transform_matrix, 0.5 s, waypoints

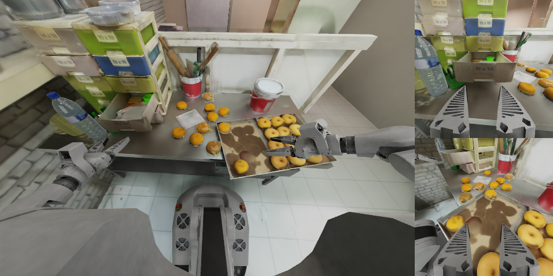R 364 -283 123, 43 56 -71, 80 -60 0, 93. L 372 473 148, 94 2 -35, 3 -100 0, 94. Base. Head 0 54. Camera 48 25 613, 59 1 -81, 1 -100 0
right matrix: 0.425 0.797 0.428 0.364 0.566 -0.604 0.562 -0.283 0.707 0.003 -0.708 0.123; gripper: 0.093
left matrix: 0.346 0.026 0.938 0.372 0.013 -1.000 0.023 0.473 0.938 0.004 -0.346 0.148; gripper: 0.094
base: 0.000 0.000 0.000
head: 0.000 0.945

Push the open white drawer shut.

right matrix: 0.426 0.797 0.428 0.364 0.567 -0.604 0.560 -0.282 0.705 0.004 -0.709 0.123
left matrix: 0.346 0.029 0.938 0.499 0.055 -0.998 0.010 0.461 0.937 0.048 -0.347 0.133; gripper: 0.095
base: 0.000 0.000 0.002
